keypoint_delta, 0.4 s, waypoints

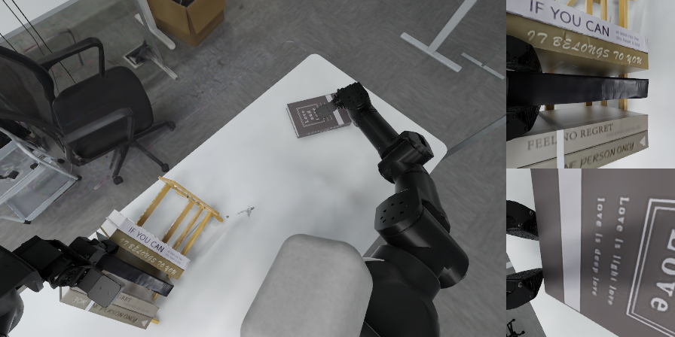R 413 977 716, 28 82 50, -50 -32 80, 38. L -387 737 34, -7 100 5, -52 1 -85, 35. Camera 1000, 0 93 37, 100 0 0

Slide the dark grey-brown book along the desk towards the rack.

R438502490501497507482499506 L507488496504500505497500492
